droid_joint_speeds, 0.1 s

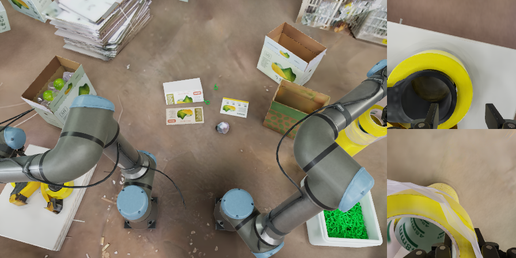R joints -143 -115 -66 -91 91 -5, 292 -813 292, 1 0 -100, -74 -67 -1, 26. L joints -5 -100 -105 -66 91 -5, 176 710 162, 0 0 -100, 100 -1 0, 54. Camera -231 -43 1269, 46 1 -89, 1 -100 -1

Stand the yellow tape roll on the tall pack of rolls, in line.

[0.00, 0.00, -0.05, 0.05, 0.00, 0.00, 1.00, 0.00, 0.00, 0.00, 0.00, 0.00, 0.00, 0.39]
